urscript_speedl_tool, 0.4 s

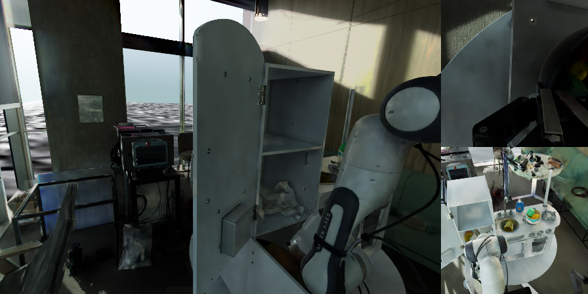R 216 600 616, -24 91 34, -47 -41 78, 5. Camera 743, 1 22 98, 100 -3 0

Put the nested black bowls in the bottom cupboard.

speedl(in_tool([0.000, -0.003, 0.019, 0.01, 0.00, 0.00]), a=5)
rq_move(242)
